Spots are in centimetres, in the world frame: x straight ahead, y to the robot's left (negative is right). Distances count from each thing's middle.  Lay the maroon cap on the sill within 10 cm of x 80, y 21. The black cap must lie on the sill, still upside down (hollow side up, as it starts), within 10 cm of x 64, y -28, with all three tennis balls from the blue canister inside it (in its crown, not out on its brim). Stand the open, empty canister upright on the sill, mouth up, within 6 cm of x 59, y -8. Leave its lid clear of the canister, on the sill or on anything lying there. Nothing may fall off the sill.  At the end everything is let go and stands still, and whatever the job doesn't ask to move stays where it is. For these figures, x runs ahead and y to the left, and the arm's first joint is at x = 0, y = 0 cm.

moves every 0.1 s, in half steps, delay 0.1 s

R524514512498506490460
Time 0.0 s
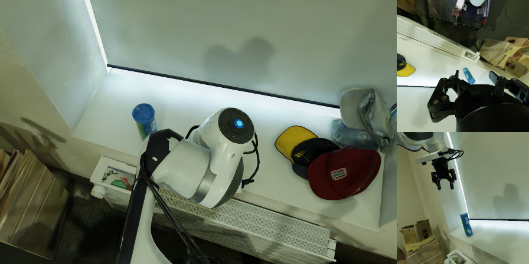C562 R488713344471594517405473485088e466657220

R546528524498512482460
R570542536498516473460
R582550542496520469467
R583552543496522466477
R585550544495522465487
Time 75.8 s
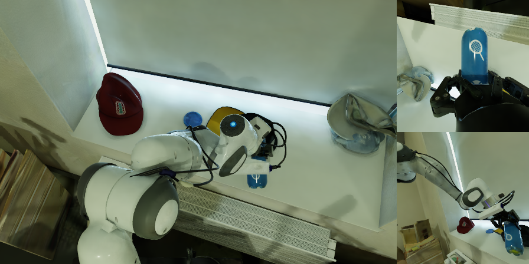C562 R551792382533593512406532513073e462667307

R524500512494502492490
R517500514494500495490
R513498515
R510498515
R510496515
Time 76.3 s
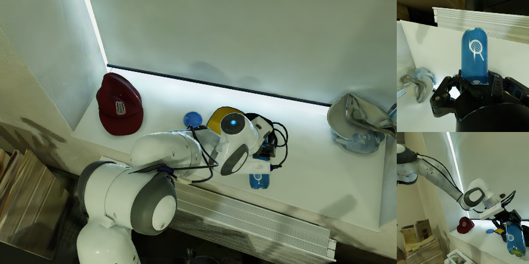C562 R553793382535593509407534514073e461669309

R510498515
R509498514
R506500508
R504502504
hold
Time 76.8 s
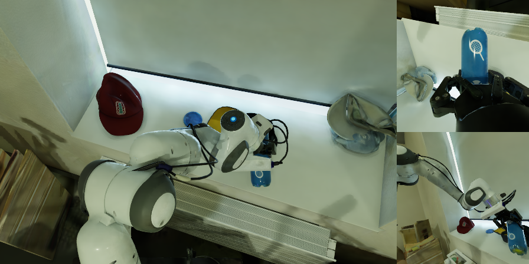C562 R555792384537593508407536513073e460670311

hold
hold
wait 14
R495512511489500500490
R492526523476500499490
R493540537462500497490
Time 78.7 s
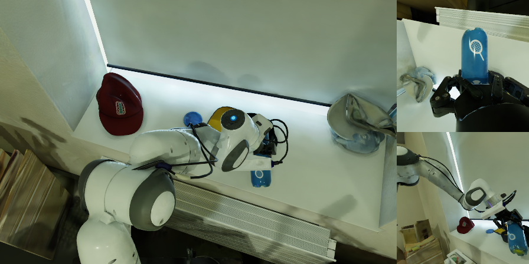C562 R554793383536593506407535512073e460672312

R501554548453500491490
R511564549447500489490
R517570546446498487490
R521564539452498487490
R524554533460498490490
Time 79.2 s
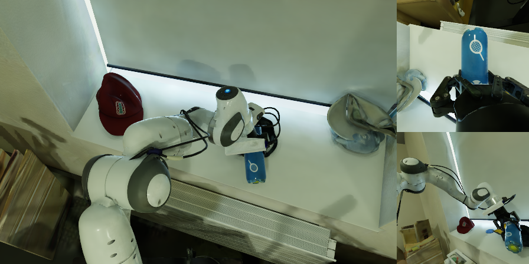C562 R550799388535591480407536502073e457682321

R525540526467498491490
R522530523474498492490
R518522519476498494490
R510520518477498495490
R508520518479498496490
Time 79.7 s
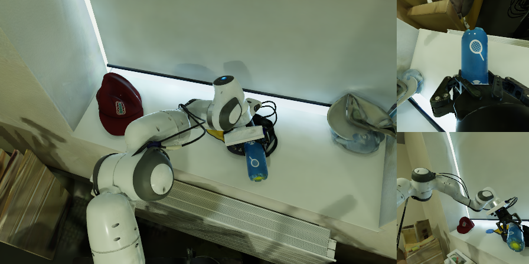C562 R552802390538585464408539495073e458695329

R508522518479498496490
R508524515477498495490
R508524515476498496490
R507522513473498497490
R506518511473496497490
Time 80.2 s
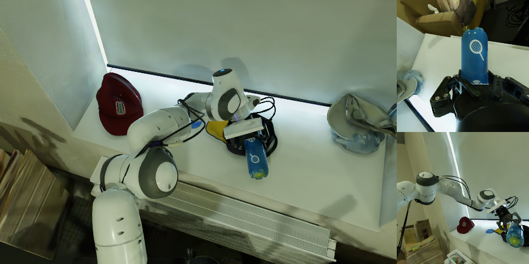C562 R552800391539579453408539491073e461702332

R507514510472496498490
R506512508470494499490
R506518503476494499490
R506524497483494500490
R505528491489494500490
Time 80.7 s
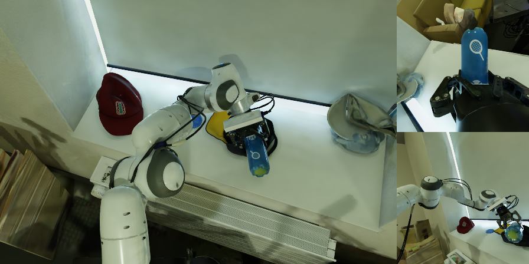C562 R553798390540571442409539486073e465709334

R505528489490494502490
R514526491492494503490
R522528491493494502490
R534530493494494503490
R542530499494494503490
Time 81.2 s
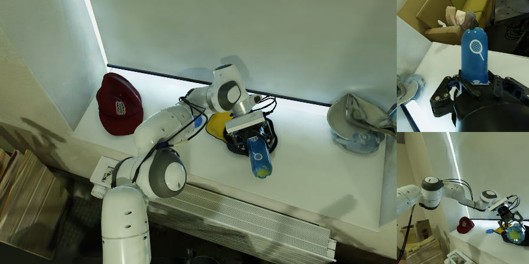C562 R555797388540570441409539486073e466710334

R548532504494492503490
R551534510496492502490
R550536511496492502490
R547536511494492503490
R540536513494492503490
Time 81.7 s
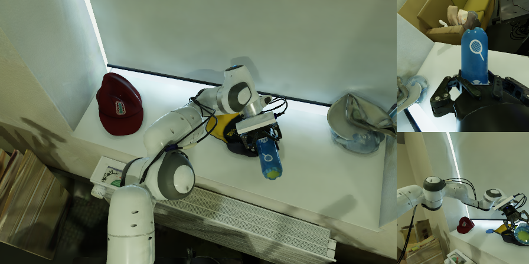C562 R565797387540570441409539486073e471713334

R533538512494494503490
R517538508494494503490
R506540505494494503490
R489540503494492503490
R479538502494492503490
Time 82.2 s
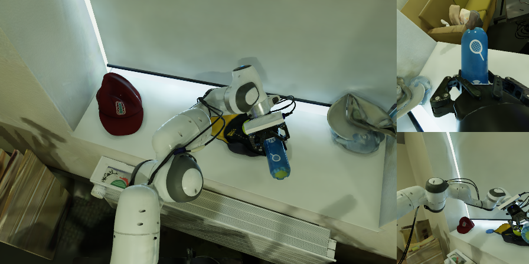C562 R571797387540570441409540486073e476716334

R466536498494492503490
R457536493494494503490
R452532487496494504490
R449528484497494503490
R451524482
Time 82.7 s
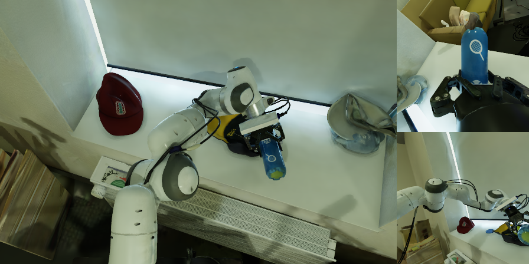C562 R565798387540568439409539483073e472714334

R454522479
R466522481
R477522478
R485522478
R489524476
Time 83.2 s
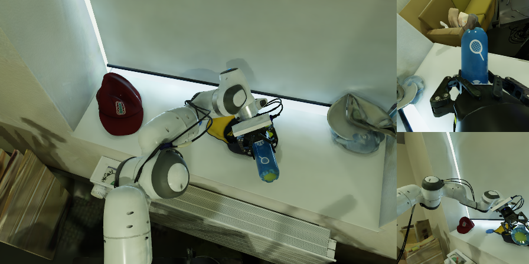C562 R560798384540568439409538483073e467709334

R492524476
R492524476
R494522478
R494522483
R494522489
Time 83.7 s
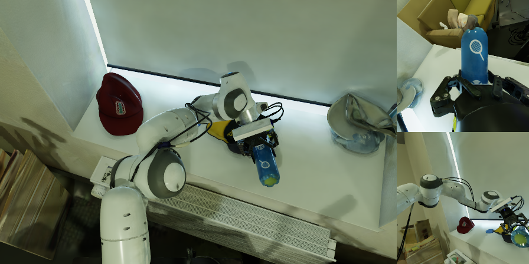C562 R560798380540568439409538483073e465707333

R493522493
R493522499
R493522499
R494522500
R494518500
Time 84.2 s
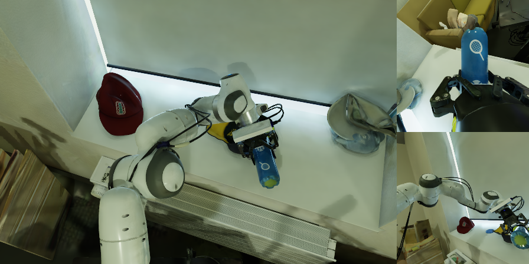C562 R560799379540569439409538483073e464705333

R496512499
R499506501
hold
hold
hold
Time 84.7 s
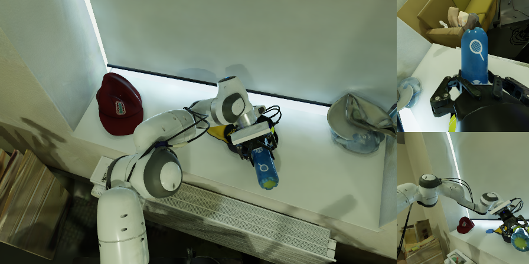C562 R559801379541569440410538481073e463705333

R504478496
R507456487501502501490
R508442483514502502490
R506436479527502503490
R499440477538500506490
R488446475545500507490
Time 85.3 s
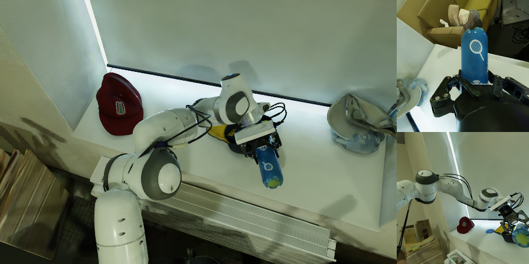C562 R563793379542573446410541484073e463698330

R477456472551500510490
R468462473553500511490
R454468479553498517490
R444472486553494523490
R431478498549488527490
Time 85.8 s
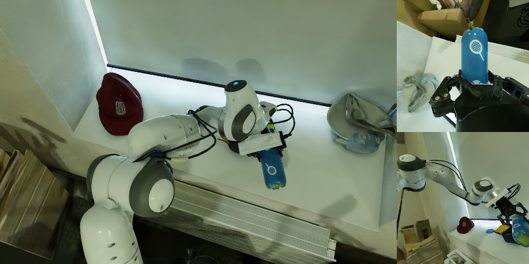C562 R561784377541588475409541495073e461676316

R421482505545480531490
R413488514541474536490
R409490518538470536490
R413490522538468536490
R419488522536466534490
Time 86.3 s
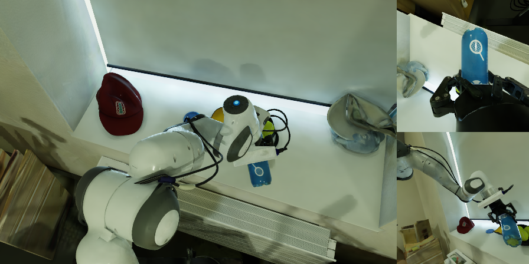C562 R545783381525597504404525490073e464662301

R424488522536466534490
R427488522536466532490
R430488522535466530490
R431490520535466530490
R433492522535468527490
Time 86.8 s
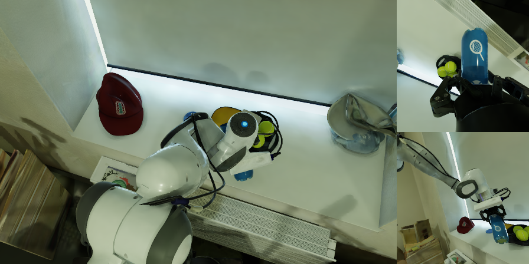C562 R530782386503597526404510474073e468657291

R433494525535468527490
R430494525535466530490
R427494528533466532490
R429492529536466532490
R429490532538466533490
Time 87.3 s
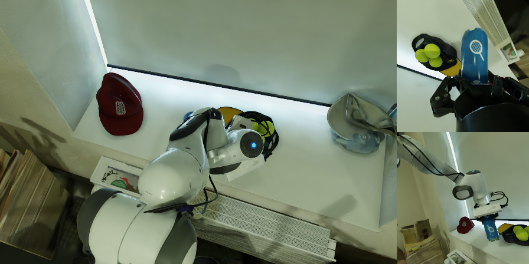C562 R515781390480588543410501456073e470656288

R429490537538466533490
R432490540539466531490
R435492543539468531490
R438498548539468531490
R442500553539470531490
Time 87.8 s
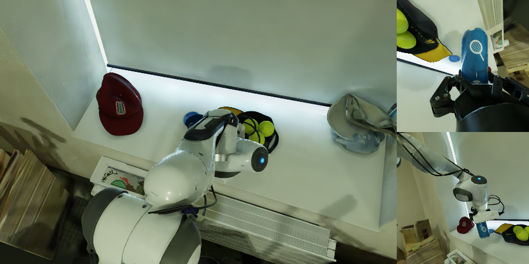C562 R498779393453572552422494437073e472657288

R444502557542470531490
R445508561542470531490
R444514562542470531490
R458534565536478526490
R475550564529486519490
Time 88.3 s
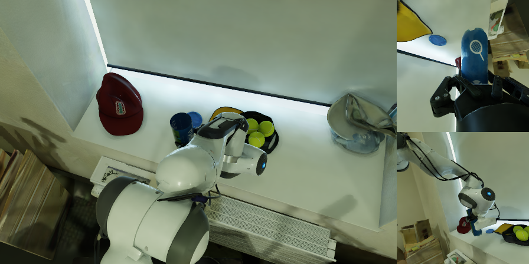C562 R481778398430550551439495421073e476661296

R489556561522492515490
R499550557519496512490
R507542551516498509490
R515534545514502508490
R520528540514502505490
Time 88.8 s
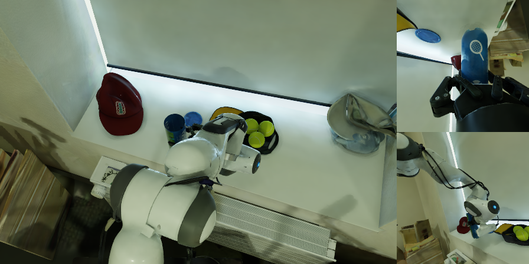C562 R475788403424542549445496417073e480669306

R521522536514504505490
R521520533511504505490
R521522531511504505490
R522524529511504505490
R522524529511504505490
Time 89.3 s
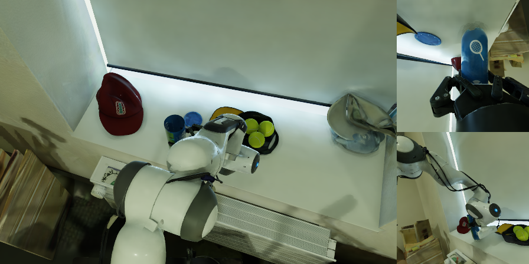C562 R475791404423542549445497416073e481672308

R522520529511504505490
R521514528511504505490
R521512528511504505515
R521512528511504505515
R522512526511504505515
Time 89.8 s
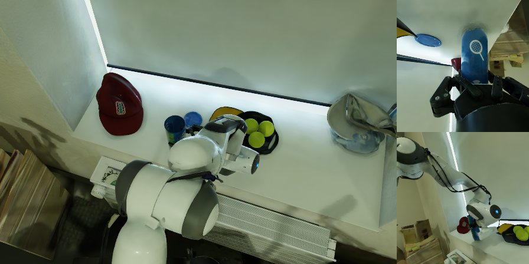C562 R475792404423542549445497416076e481673309

R522512526511504505509
R519512521510504504500
R513510512506502503500
R506506508
hold
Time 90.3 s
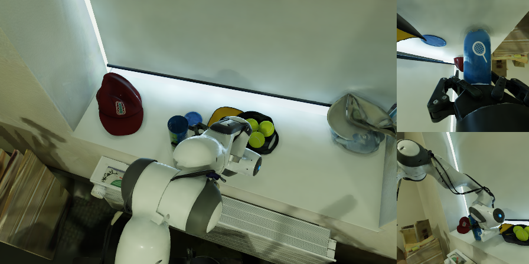C562 R477794407423537552444500417088e483676311

R499496501
R497494497
R496496496
R496496496
R496496496
R497496494
R498496496
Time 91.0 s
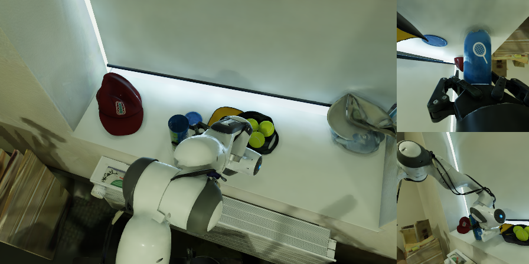C562 R477794408423537552444500417088e483677312

R500496494
R500496494
R500496494
R500498494
R500498494
R500500497
hold
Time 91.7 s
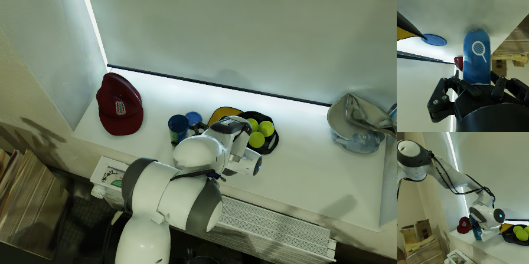C562 R477793407423537552444500417088e483676312

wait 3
R503500494
R504496487
R509492481
R515488476
R519484474
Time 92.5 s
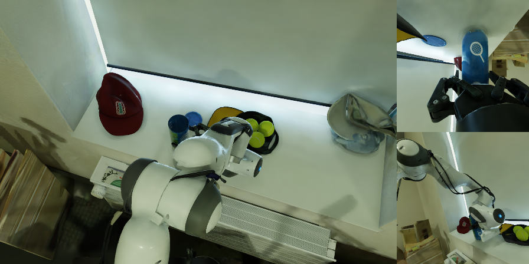C562 R478793406424538553443500418088e483675310

R522482471
R529480467
R536476462
R558458450502496504500
R579440440503496506500
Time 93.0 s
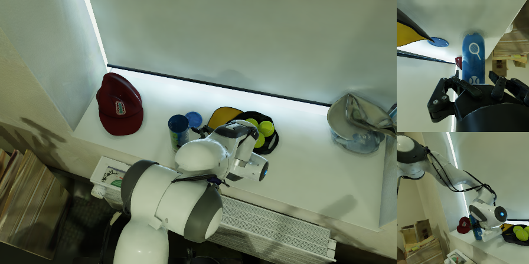C562 R485790401425538554442500419088e484672307

R576402443507496513500
R565372449512496519500
R544352459515494525500
R529346464516494526500
R519358471516494524500
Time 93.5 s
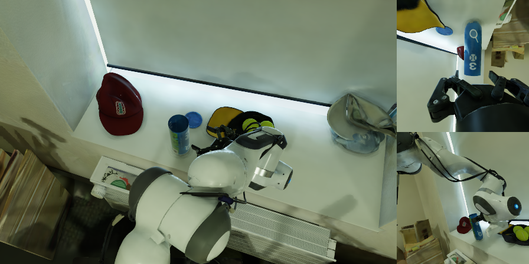C562 R497770395422526557441500419088e488668300

R515372473515494522500
R508418480509494514500
R504458484503496508500
R500486489500496506500
R497498492
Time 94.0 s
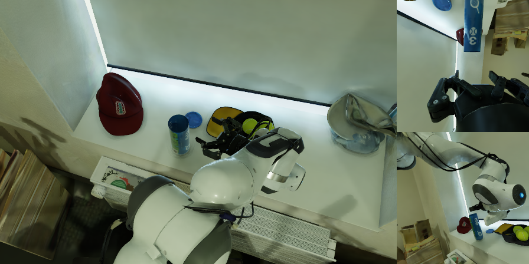C562 R500751392419514557442501419088e488664293

R500500492
R501500493
R503502494
R501504496
R501504499
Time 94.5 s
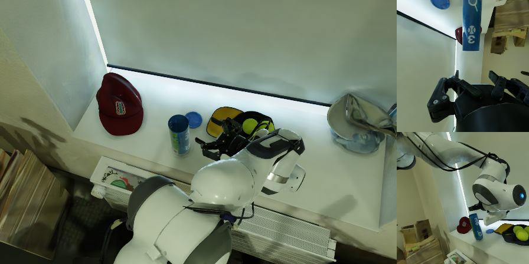C562 R499750391419513557443500418088e488664293

R500506500
R500506503
R502504504
R502502504
R503500503
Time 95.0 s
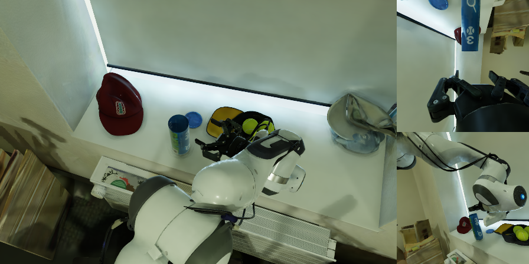C562 R499751391418513556443499418088e488664293

hold
hold
hold
hold
hold
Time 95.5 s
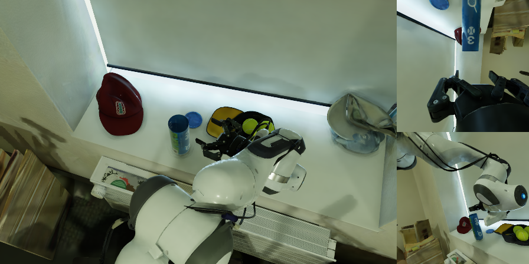C562 R500751391418513556444500417088e488664293

hold
hold
hold
hold
hold
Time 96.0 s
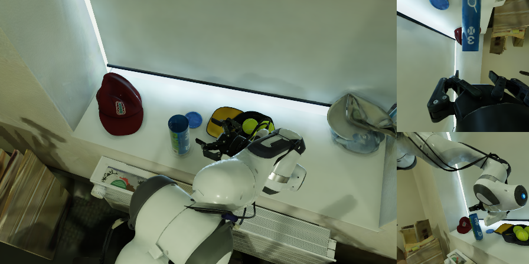C562 R500751391418513556444500417088e488664293

hold
hold
hold
hold
hold
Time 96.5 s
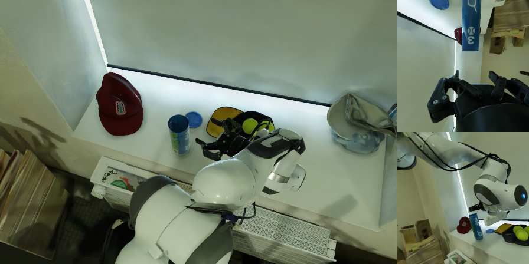C562 R500751391418513556444500417088e488664293

done
